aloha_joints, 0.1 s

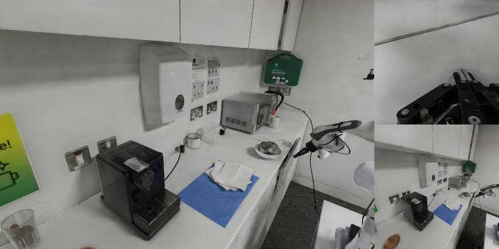R joints -108 61 48 -98 -8 152 -61, 620 373 -99, -3 60 -80, -98 16 16, 1. Camera -785 232 600, 71 60 -36, 65 -76 0
[-1.886, 1.071, 0.838, -1.707, -0.142, 2.655, -1.072, 0.01]

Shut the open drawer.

[-1.846, 1.097, 0.830, -1.675, -0.132, 2.688, -1.040, 0.00]
